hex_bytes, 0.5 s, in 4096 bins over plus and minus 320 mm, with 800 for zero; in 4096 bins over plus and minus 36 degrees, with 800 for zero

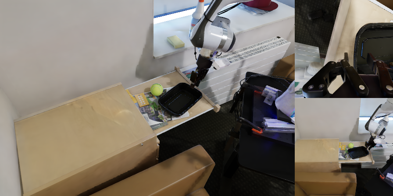R 247 743 799, -24 94 -24, -66 -34 -67, 46. Camera 762, 0 72 69, 100 0 0

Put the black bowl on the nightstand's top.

7FF7FD8248008008007C9
